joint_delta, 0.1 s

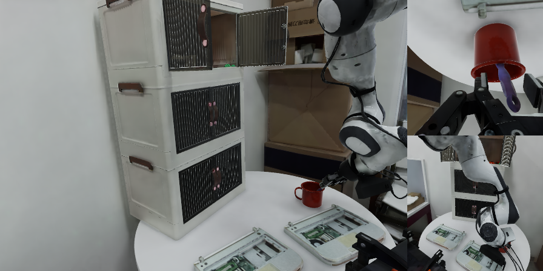R joints -11 59 -25 -113 143 136 -144, 507 -342 123, 69 -14 -71, 21 98 2, 46. Camera 18 501 580, 82 -50 -26, -53 -84 -6

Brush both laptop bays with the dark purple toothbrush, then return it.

R503527504537505520513499
